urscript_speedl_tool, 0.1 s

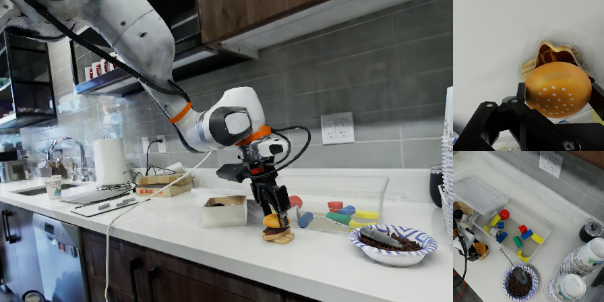R 106 232 664, 19 98 3, -35 4 93, 71. Camera 279, -1 6 100, 100 10 0

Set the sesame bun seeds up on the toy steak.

speedl(in_tool([0.005, -0.001, 0.029, 0.00, 0.00, 0.00]), a=5)
rq_move(165)
